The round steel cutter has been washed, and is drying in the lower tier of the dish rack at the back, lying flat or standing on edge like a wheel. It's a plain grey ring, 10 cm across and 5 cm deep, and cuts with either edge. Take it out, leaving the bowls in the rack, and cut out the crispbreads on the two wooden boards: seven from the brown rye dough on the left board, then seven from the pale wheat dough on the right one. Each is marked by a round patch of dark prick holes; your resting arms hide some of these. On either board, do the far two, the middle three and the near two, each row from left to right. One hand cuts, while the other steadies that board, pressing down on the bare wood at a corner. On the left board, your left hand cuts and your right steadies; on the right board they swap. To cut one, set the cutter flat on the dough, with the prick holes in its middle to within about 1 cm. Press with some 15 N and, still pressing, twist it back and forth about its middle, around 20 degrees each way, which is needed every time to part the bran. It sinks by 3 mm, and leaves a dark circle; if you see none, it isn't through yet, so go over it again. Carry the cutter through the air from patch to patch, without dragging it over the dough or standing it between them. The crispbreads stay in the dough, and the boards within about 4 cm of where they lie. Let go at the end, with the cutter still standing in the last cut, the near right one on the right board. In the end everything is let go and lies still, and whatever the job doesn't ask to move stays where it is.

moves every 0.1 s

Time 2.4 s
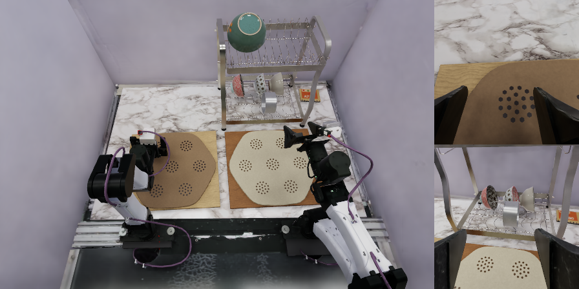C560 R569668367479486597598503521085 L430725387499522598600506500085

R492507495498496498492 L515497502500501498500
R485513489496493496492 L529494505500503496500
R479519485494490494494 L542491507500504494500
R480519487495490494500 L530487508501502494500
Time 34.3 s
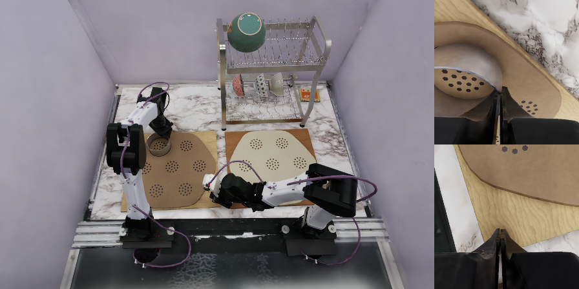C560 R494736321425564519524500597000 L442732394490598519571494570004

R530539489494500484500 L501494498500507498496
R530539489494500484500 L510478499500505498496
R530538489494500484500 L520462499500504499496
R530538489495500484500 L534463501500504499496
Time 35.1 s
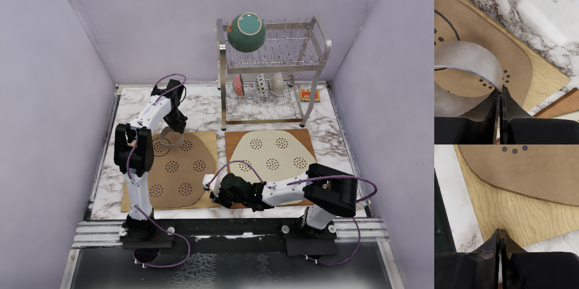C560 R494736321425564519524500597000 L460722395495597522577490563004

R530539489495500484500 L530503497496497502496
R530538489495500484500 L536502501497497502496
R530539489494500484500 L528501501498498502496
R530539489494500484500 L519511499498498503496
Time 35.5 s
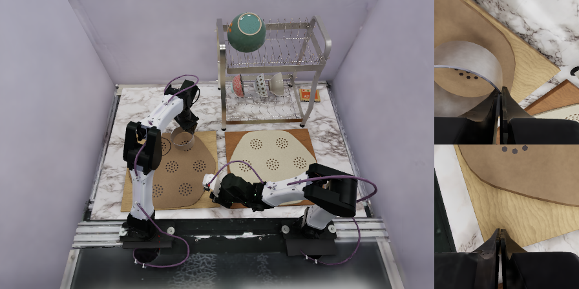C560 R494736321425564519524500597000 L472724395496598520577490563004

R530539489494500484500 L507522499498497503496
R530539489495500484500 L498525500498496504496
R530538489495500484500 L496525501499497504496
R530539489494500484500 L495521501500498504496
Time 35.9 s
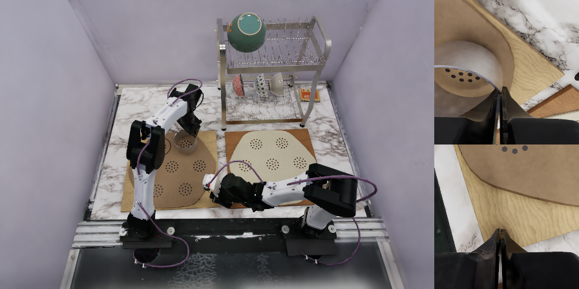C560 R494736321425564519524500597000 L473729395494598518575492566004

R530539489494500484500 L495517503501499503496
R530539489494500484500 L496517503
R530539489494500484500 L496518502
R530538489495500484500 L494520498498499503496
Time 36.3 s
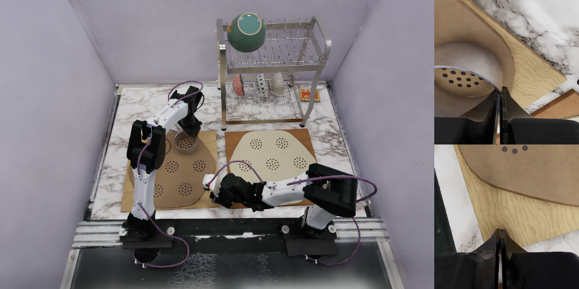C560 R494736321425564519524500597000 L473731395493598519575492565004

R530539489495500484500 L493522494496499503496
R530538489494500484500 L493523491494499503496
R530539489494500484500 L492525488492499503496
R530539489494500484500 L492526486491499503496
R530538489494500484500 L491528484490499503496
R530538489495500484500 L490530482489499504496
R530539489495500484500 L490532480488499504496
R530539489494500484500 L490532480488499504496
R530538489494500484500 L490531480488499504496
R530538489494500484500 L490531480488499504496
R530539489495500484500 L490531480488499504496
R530539489495500484500 L490531480488499504496
R530539489494500484500 L490531480488499504496
R530539489494500484500 L490531480488499504496
R530539489494500484500 L490531480488499504496
R530538489495500484500 L491535476486507505496
R529538489495500484500 L492540472485514506496
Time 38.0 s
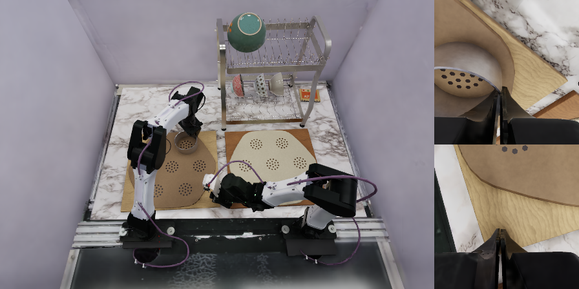C560 R494736321425564519524500597000 L474732395492598520576493564004

R530538489494500484500 L494540468485521506496
R530539489494500484500 L495540465484527505496
R530539489495500484500 L494543462483530505496
R530538489494500484500 L491545459482531505496
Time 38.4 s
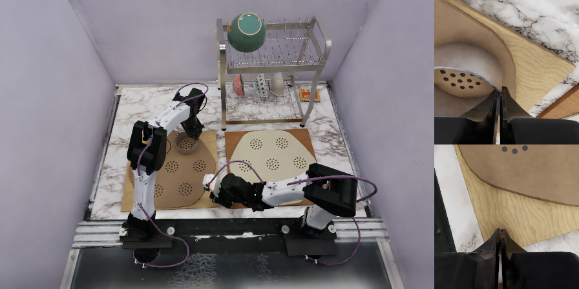C560 R494736321425564519524500597000 L475732393496598521587493548004

R530538489495500484500 L490545460483516504496
R530538489495500484500 L500500500500500500496
R530539489494500484500 L500500500
R530539489494500484500 L499500501
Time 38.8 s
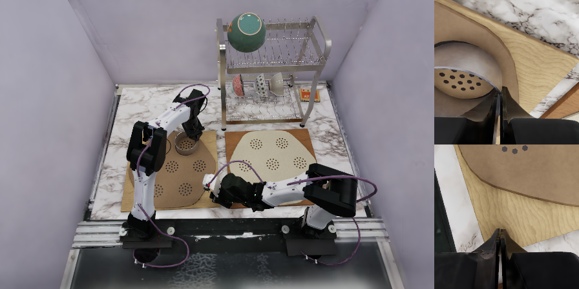C560 R494736321425564519524500597000 L475732392497598522590493544004

R530538489494500484500
R530538489495500484500 L496511491494502502496
R530538489495500484500 L493523483490506504496
R530539489494500484500 L490534474485510505496
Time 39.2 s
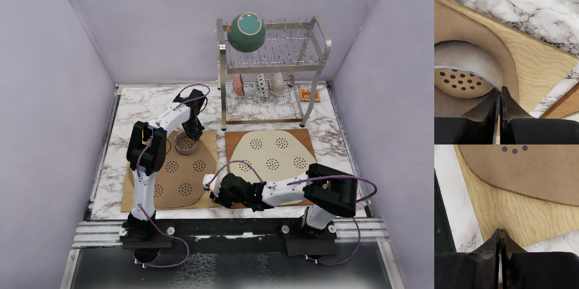C560 R494736321425564519524500597000 L476732392497598522590493543004

R530539489494500484500 L486544465481513507496
R530539489494500484500 L486543465481504505496
R529538489495500484500 L487542465482494503496
R530539489494500484500 L486542469483485503496
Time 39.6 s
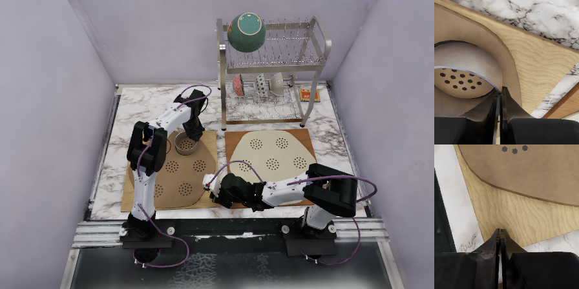C560 R494736321425564519524500597000 L476733391498598522592493540004

R530538489494500484500 L485541474484477504496
R530538489494500484500 L484541476483472504496
R530539489495500484500 L483542477483469505496
R530539489495500484500 L482543476482468505496
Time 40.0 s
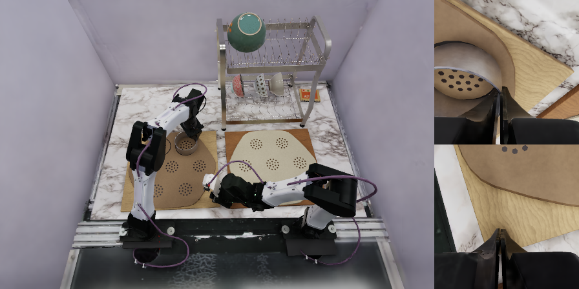C560 R494736321425564519524500597000 L474733394494597523581491557005

R530539489494500484500 L482544476482468505496
R530539489494500484500 L482544476482467505496
R530538489494500484500 L482544476482467505496
R530538489495500484500 L482544476482467505496
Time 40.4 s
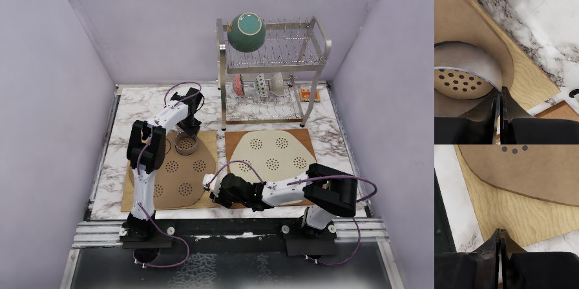C560 R494736321425564519524500597000 L472733396489597521563491577005

R530538489495500484500 L482544476482468504496
R530539489494500484500 L484544475481483505496
R530539489494500484500 L486544474479499506496
R530538489494500484500 L492544471479512506496
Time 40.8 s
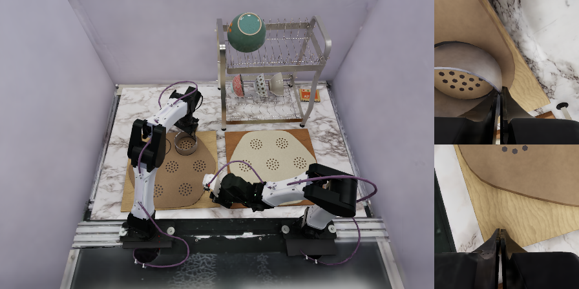C560 R494736321425564519524500597000 L470733397485598517551493586004

R530538489495500484500 L495544468480520505496
R530539489495500484500 L497544466482526504496
R530539489494500484500 L498543465482529504496
R530539489494500484500 L498531473487523502496
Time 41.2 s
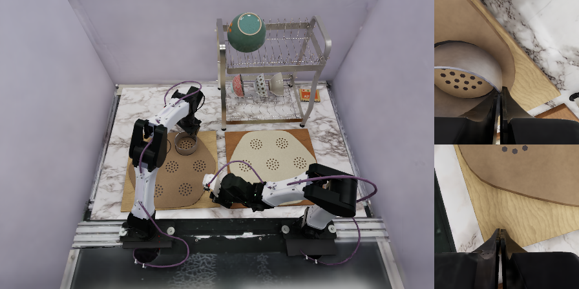C560 R494736321425564519524500597000 L472733396488598517566495575004

R530538489495500484500 L498518483492516501496
R530538489494500484500 L498508490496510500496
R530539489494500484500 L499496498501507499496
R530538489494500484500 L490480493500505499496
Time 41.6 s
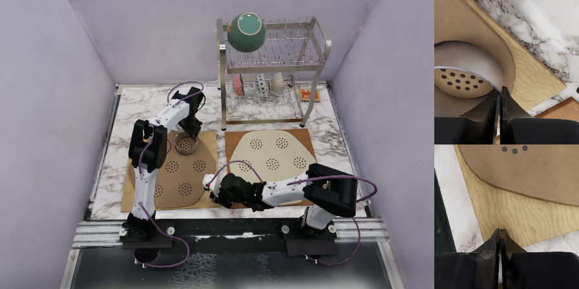C560 R494736321425564519524500597000 L473733395490598518572494569004

R530538489495500484500 L482464488500504499496
R530539489495500484500 L470465480500504499496
R530539489494500484500 L458468474
R530539489494500484500 L451477469
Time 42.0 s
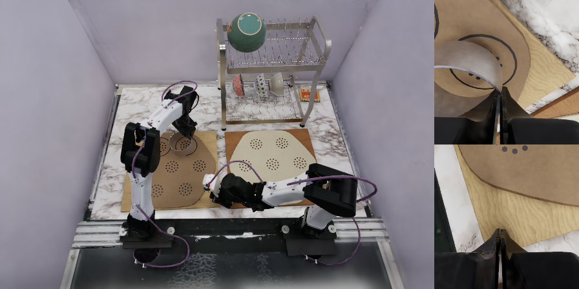C560 R494736321425564519524500597000 L466727389492598517573494568004

R530538489495500484500 L464486480
R530539489495500484500 L467491484
R530539489494500484500 L468493485502503499496
R530538489494500484500 L461493478501503499496
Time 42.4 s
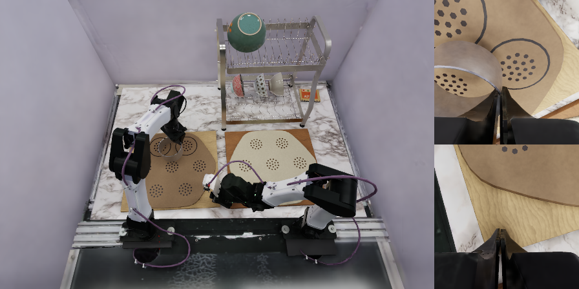C560 R494736321425564519524500597000 L456727382492599515573496569004

R530538489494500484500 L467489485502502499496
R530539489495500484500 L467487487504503499496
R530539489495500484500 L468489485504504499496
R530538489494500484500 L461493478502504500496
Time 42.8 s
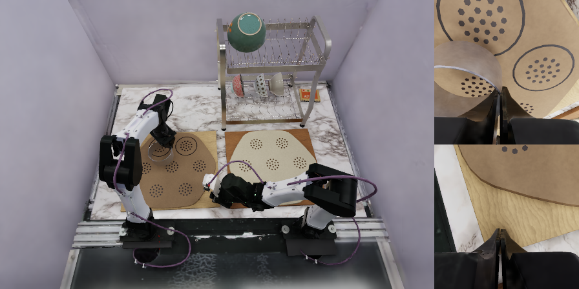C560 R494736321425564519524500597000 L446726377493599515572495569004

R530538489494500484500 L468492483502503500496
R530538489494500484500 L468492485503504500496
R530539489495500484500 L468493484503504500496
R530539489495500484500 L461496478502504500496
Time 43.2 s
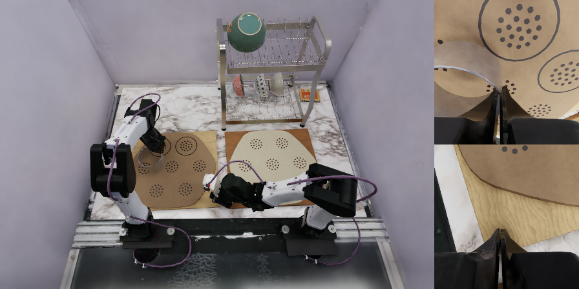C560 R494736321425564519524500597000 L437725371493599515572495569004

R530539489494500484500 L465505481502503500496
R530538489494500484500 L475516488502504500496
R530538489494500484500 L488519495502505500496
R530539489495500484500 L494517500502505500496
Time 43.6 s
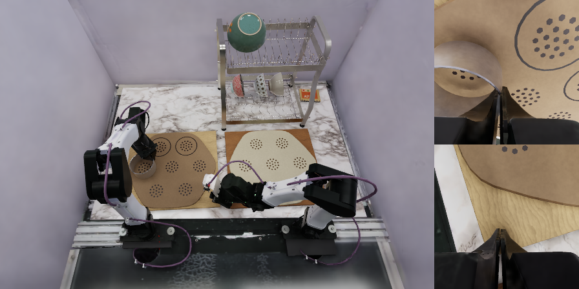C560 R494736321425564519524500597000 L430730365493599514572495569004

R529538489495500484500 L495512505503503500496
R530538489494500484500 L495512505503502500496
R530539489494500484500 L495514502
R530538489494500484500 L495517500
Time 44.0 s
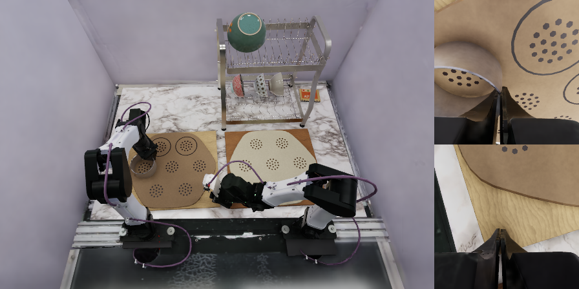C560 R494736321425564519524500597000 L430731367493598517573493568004

R530538489495500484500 L496519495497502500496
R530539489494500484500 L496520490495502499496
R530539489494500484500 L497520486493502499496
R530539489494500484500 L497521484492502499496
R530538489495500484500 L497522481491502499496
R530538489495500484500 L498523478490502499496
R530539489494500484500 L498524475488502498496
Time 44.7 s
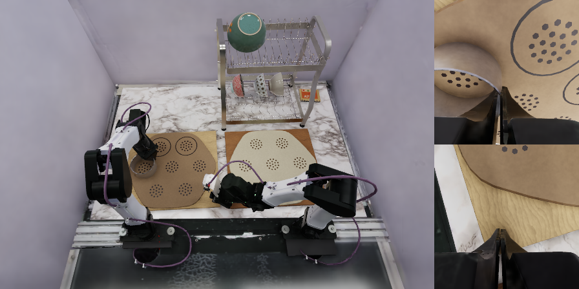C560 R494736321425564519524500597000 L430731367493598518573492568004

R530539489494500484500 L499525473487502498496
R530539489494500484500 L499525473487502498496
R530539489495500484500 L499525473487501498496
R530539489495500484500 L499525473487501498496
R530538489495500484500 L499525473487501498496
R530539489494500484500 L499525473487501498496
R530539489494500484500 L499525473487501498496
R530538489494500484500 L499525473487502498496
R530538489495500484500 L499525473487501498496
R530539489495500484500 L501521476489509500496
R530538489494500484500 L504517480491517501496
R530539489494500484500 L505517476491524501496
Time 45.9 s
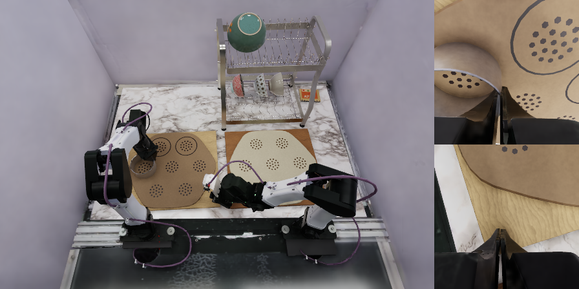C560 R494736321425564519524500597000 L430732366493598519577493564004

R530539489494500484500 L506518474491528500496
R530538489495500484500 L507520469491531499496
R530538489495500484500 L508521466489532498496
R530539489494500484500 L506523464488517496496
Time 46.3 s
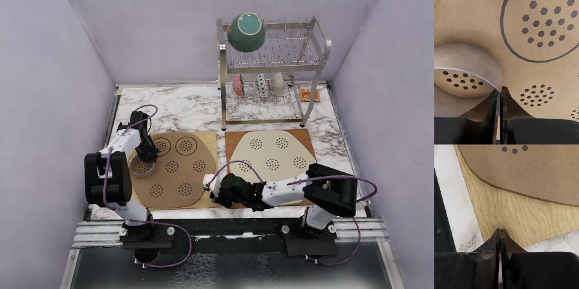C560 R494736321425564519524500597000 L431732364497598521589494544004

R530539489494500484500 L505525464486502494496
R530538489494500484500 L503522469486488495496
R530539489494500484500 L503523472486480495496
R530539489494500484500 L501523475486474495496
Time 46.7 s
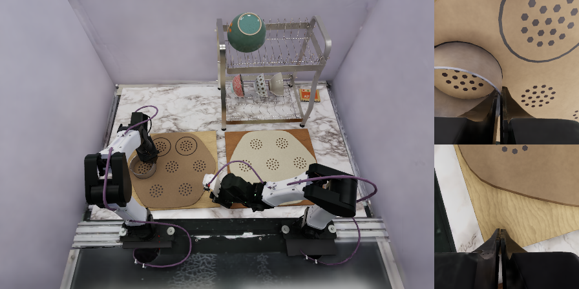C560 R494736321425564519524500597000 L431732364496597522588493547004

R530539489495500484500 L501523476485470495496
R530538489495500484500 L500524477485468495496
R530539489494500484500 L500524478485467495496
R530538489494500484500 L500524478485467495496
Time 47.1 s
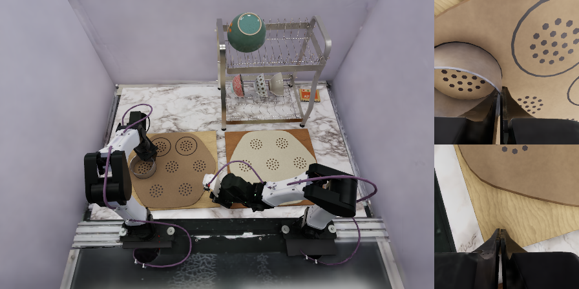C560 R494736321425564519524500597000 L429732367491597522574492567005

R530538489494500484500 L500524478485467495496
R530538489495500484500 L500524478485467495496
R529538489495500484500 L500524478486467495496
R530539489494500484500 L501524477485482496496
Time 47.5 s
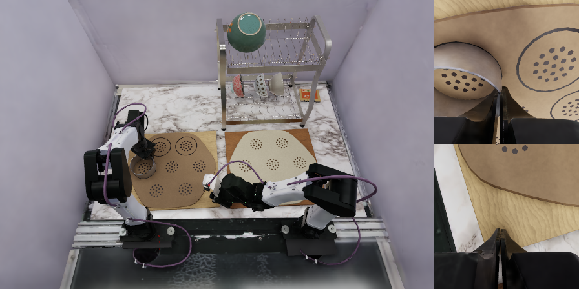C560 R494736321425564519524500597000 L426732368486597519554492584005

R530538489494500484500 L503524477483498497496
R530539489494500484500 L508524473483511496496
R530538489494500484500 L511524471484519496496
R530539489495500484500 L513524468486525496496
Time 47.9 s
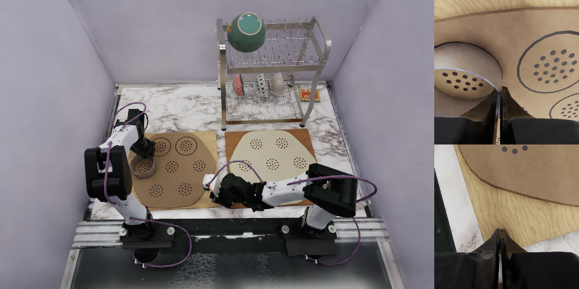C560 R494736321425564519524500597000 L427732368486598516556494582004

R530538489495500484500 L513524466486529496496
R530539489494500484500 L509510480493524497496
R530539489494500484500 L505496493500517497496
R530539489494500484500 L513480495499511497496
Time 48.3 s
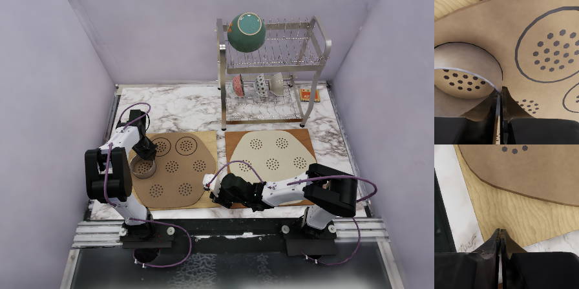C560 R494736321425564519524500597000 L428732367490598518570494571004

R530538489495500484500 L522464497499507497496
R530538489495500484500 L536465499499505497496
R530538489494500484500 L544470503501503498496
R530539489494500484500 L546482500
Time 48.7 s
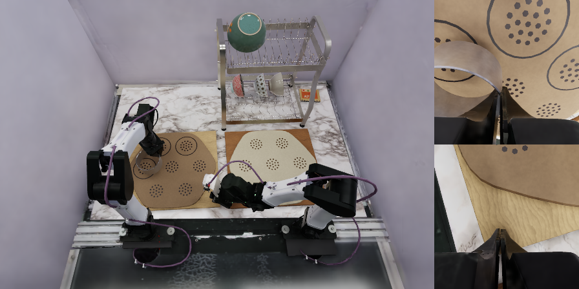C560 R494736321425564519524500597000 L439726368493598519575492565004

R530539489494500484500 L531491496498498499496
R530539489495500484500 L529493499498497499496
R530538489495500484500 L531493503499496500496
R530539489494500484500 L537495505499497501496
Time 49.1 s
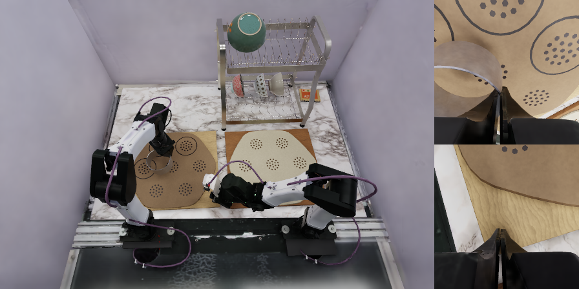C560 R494736321425564519524500597000 L451724368496598519575491565004

R530539489494500484500 L532509503498498501496
R530539489494500484500 L519521502498496502496
R530539489495500484500 L504520502498495503496
R530539489495500484500 L497519503499496503496
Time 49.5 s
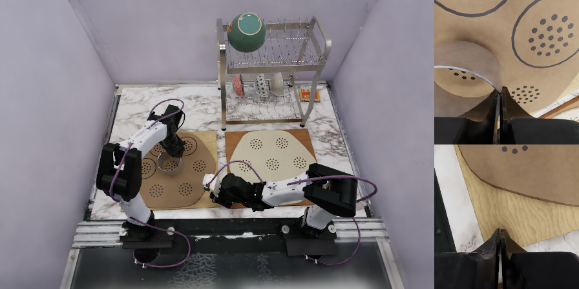C560 R494736321425564519524500597000 L459728368496599516575492566004

R530538489495500484500 L496515502500497503496
R530539489494500484500 L495515502501499503496
R530538489494500484500 L495516501500499503496
R530539489494500484500 L495517501
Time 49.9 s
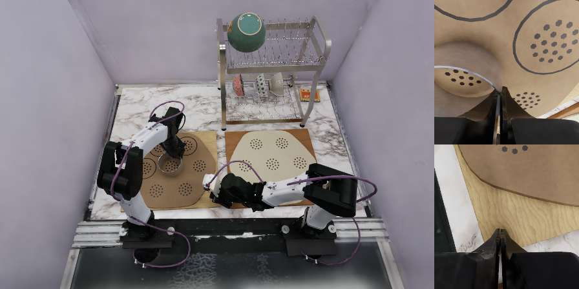C560 R494736321425564519524500597000 L459731368496598517574492567004

R530539489495500484500 L496519501
R530538489495500484500 L495520497498500503496
R530539489494500484500 L494520494496500503496
R530538489494500484500 L493520490494499503496
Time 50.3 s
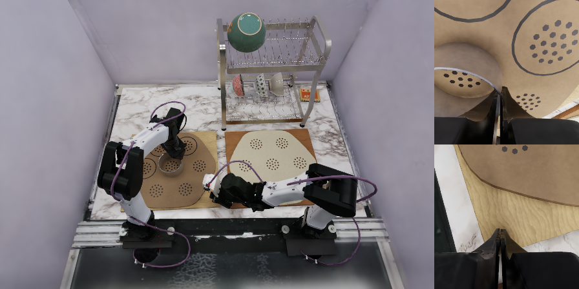C560 R494736321425564519524500597000 L459731368495598518575492566004

R530539489494500484500 L492520488493499503496
R530538489495500484500 L492521485492499503496
R530538489495500484500 L491522482490499503496
R530539489494500484500 L491523481490499504496
R530539489494500484500 L491523481490499504496
R530538489494500484500 L491523481490499504496
R530538489495500484500 L490523481490499503496
R530539489495500484500 L490522481490499503496
R530539489494500484500 L490522481490499503496
R530539489494500484500 L490522481489499503496
R530539489494500484500 L491522481489499503496
R530539489495500484500 L490522481489499503496
R530539489495500484500 L492525477489506505496
R530538489494500484500 L494528472488514506496
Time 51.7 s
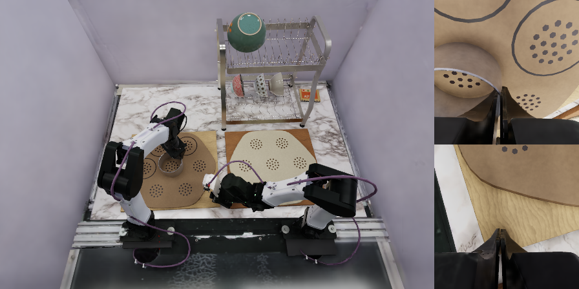C560 R494736321425564519524500597000 L459732368494598519575492565004

R530539489494500484500 L495528469487521506496
R530539489494500484500 L496528467487526505496
R530539489495500484500 L495529463486529504496
R530538489494500484500 L493531460485531504496
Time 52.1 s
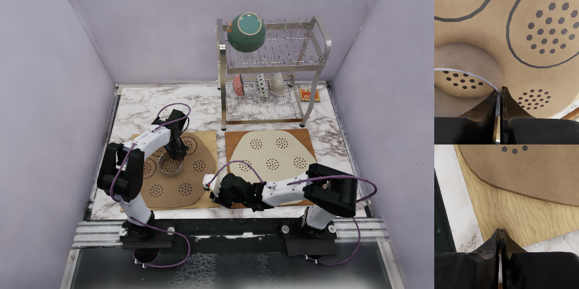C560 R494736321425564519524500597000 L460732366496598520586493550005

R530539489494500484500 L492533459484517502496
R530539489494500484500 L490534459483502501496
R530539489495500484500 L488532463483488502496
R530538489495500484500 L487532467483481503496
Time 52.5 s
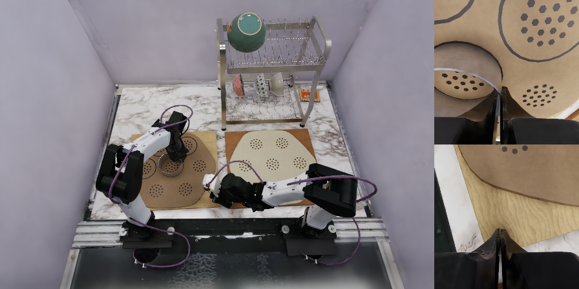C560 R494736321425564519524500597000 L461733365498598522589491544005

R530538489494500484500 L486532470483474504496
R530539489494500484500 L485532472482471504496
R530539489494500484500 L485532473482469504496
R530538489495500484500 L485533472481468504496
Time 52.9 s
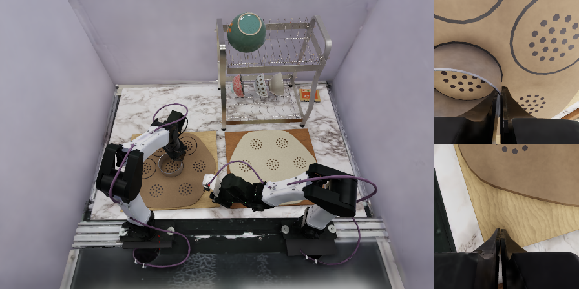C560 R494736321425564519524500597000 L459733368494597522577490563005

R530539489495500484500 L485533471482468504496
R530539489494500484500 L485533472482468503496
R530538489494500484500 L485533472482468503496
R530539489494500484500 L485533472482468503496
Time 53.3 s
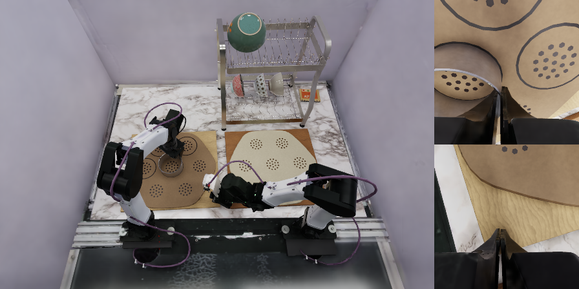C560 R494736321425564519524500597000 L456733370488597520558490581005

R530539489495500484500 L487533471481483504496
R530539489495500484500 L489533471480498505496
R530538489494500484500 L494533467480512504496
R530538489494500484500 L496533465481520503496
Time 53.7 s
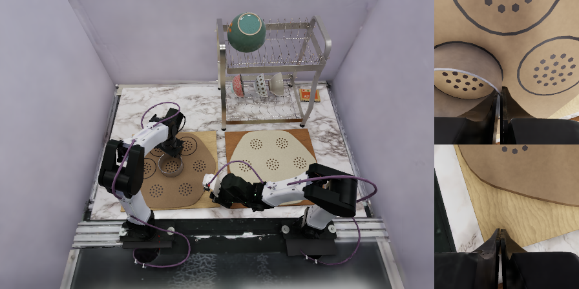C560 R494736321425564519524500597000 L456733370487598516553493585005

R530539489494500484500 L498533463482526503496
R530539489495500484500 L498533461482529503496
R530538489495500484500 L499522472487523502496
R530538489494500484500 L498513482492516501496
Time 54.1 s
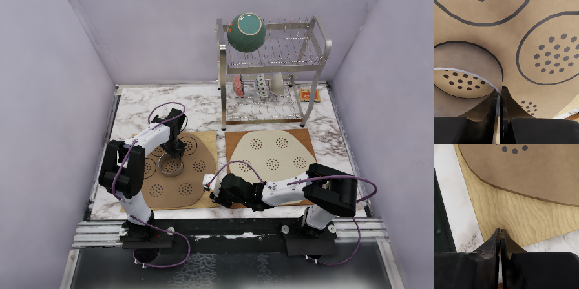C560 R494736321425564519524500597000 L458733368490598518569494572004

R530539489494500484500 L499504491497510500496
R530539489494500484500 L500496498500507499496
R530539489495500484500 L509480499500505499496
R530539489495500484500 L519464500500504499496
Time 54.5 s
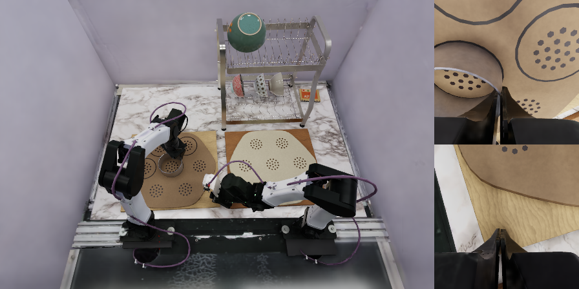C560 R494736321425564519524500597000 L459732368491598517572494569004

R530539489494500484500 L532464501500504499496
R530538489494500484500 L543471503
R530538489494500484500 L544486498
R530538489495500484500 L528497494495498501496
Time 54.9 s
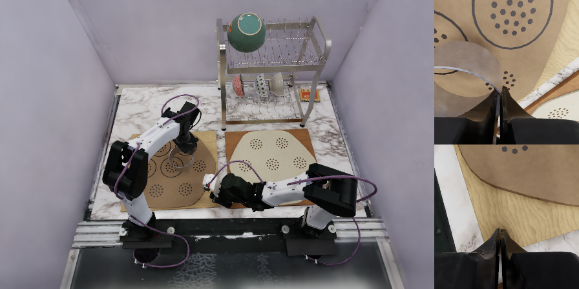C560 R494736321425564519524500597000 L473723370496598522576489564004

R530539489494500484500 L527503496495497502496
R530539489494500484500 L529502498496496503496
R530539489494500484500 L537499502497497502496
R530539489495500484500 L533510502498498502496
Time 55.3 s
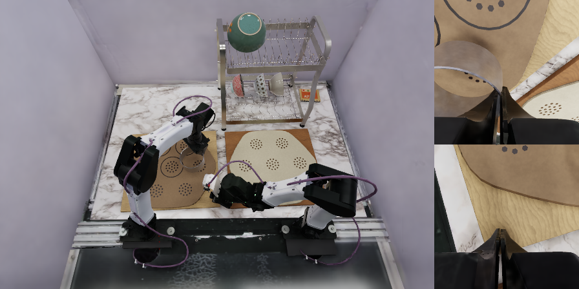C560 R494736321425564519524500597000 L484724370496598519576491565004

R530538489495500484500 L520521501498498503496
R530538489494500484500 L504525499498497504496
R530539489494500484500 L498522502499497503496
R530539489494500484500 L496518502500498503496
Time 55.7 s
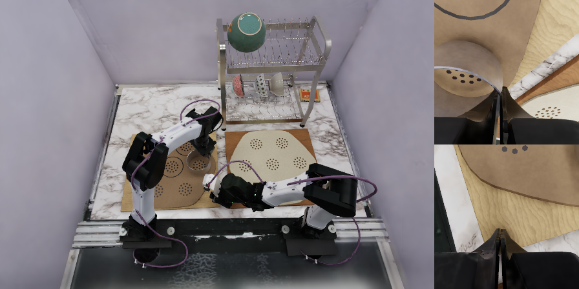C560 R494736321425564519524500597000 L489730369495599516575493566004

R530539489495500484500 L495516502501498503496
R530538489495500484500 L495517502501499503496
R530538489494500484500 L494519501500499503496
R530538489494500484500 L491520497498499504496
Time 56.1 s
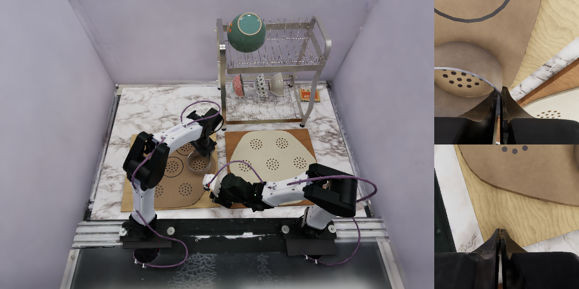C560 R494736321425564519524500597000 L489732369495598518575492566004

R530539489494500484500 L490522494496499505496
R530539489495500484500 L488522491495499505496
R530538489495500484500 L487523488494499506496
R530539489494500484500 L485525486492499507496
